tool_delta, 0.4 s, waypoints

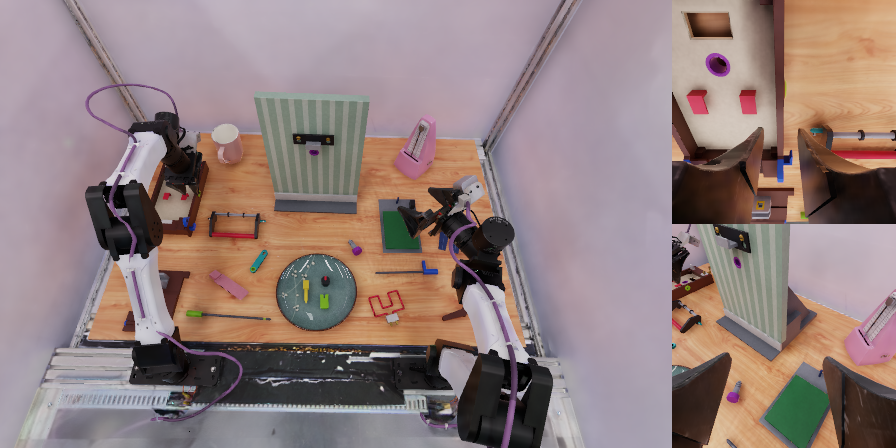R 201 661 452, -59 -5 80, 80 0 59, 86. L -398 839 600, 2 97 24, 100 -1 -3, 32. Camera 917, 2 86 50, 100 -2 0

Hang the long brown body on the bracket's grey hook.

R500500500500500500500 L501497541500502500499
